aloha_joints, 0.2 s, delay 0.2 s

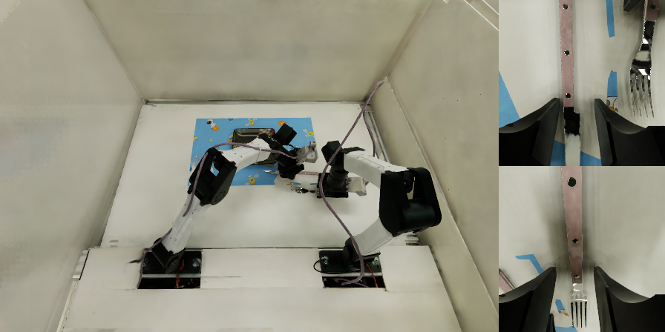R joints 9 95 53 -51 7 108, 258 -248 16, -3 -12 -99, -99 15 1, 42. L joints -46 139 112 -33 32 38, 341 -144 20, -8 -68 -72, -100 6 6, 42. Camera -111 43 853, 50 -1 -86, -1 -100 0
[-0.796, 2.430, 1.962, -0.568, 0.564, 0.662, 0.44, 0.166, 1.650, 0.919, -0.884, 0.115, 1.885, 0.44]

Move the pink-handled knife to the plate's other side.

[-0.801, 2.428, 1.952, -0.501, 0.544, 0.651, 0.45, 0.166, 1.650, 0.919, -0.884, 0.115, 1.885, 0.45]
